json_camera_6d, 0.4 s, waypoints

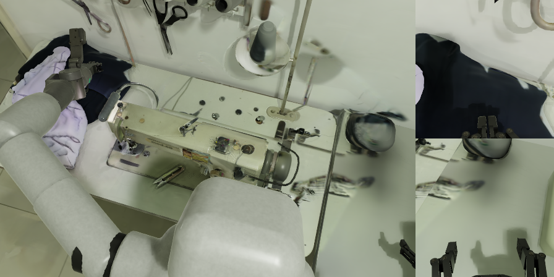R 529 262 928, -5 -51 86, 100 -8 1, 72. L -387 -250 1246, -6 -41 91, 100 -8 4, 3. Camera 1131, 0 -42 -91
{"right": {"position": [0.529, 0.262, 0.928], "rotation": [-0.061, -0.855, -0.516, 0.997, -0.075, 0.008], "gripper": 0.072}, "left": {"position": [-0.387, -0.250, 1.246], "rotation": [-0.054, -0.909, -0.413, 0.996, -0.076, 0.036], "gripper": 0.003}}

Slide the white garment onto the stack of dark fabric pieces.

{"right": {"position": [0.529, 0.262, 0.928], "rotation": [-0.061, -0.855, -0.516, 0.997, -0.075, 0.008], "gripper": 0.072}, "left": {"position": [-0.388, -0.248, 1.249], "rotation": [-0.051, -0.908, -0.415, 0.997, -0.073, 0.037], "gripper": 0.003}}
